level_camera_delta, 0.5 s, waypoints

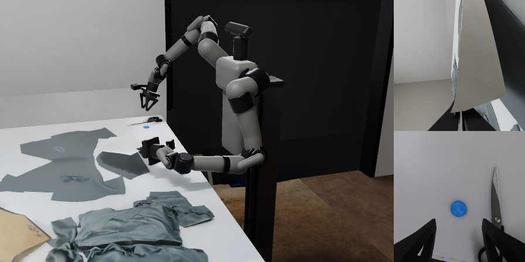R -264 696 2257, -33 93 -19, -50 0 87, 50. L -230 704 1714, -73 18 66, 13 98 -12, 1. Base. Camera 806, 0 34 94, 100 0 0

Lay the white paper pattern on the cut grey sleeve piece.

R499500500500500500501 L500518500500500500499 B499500499
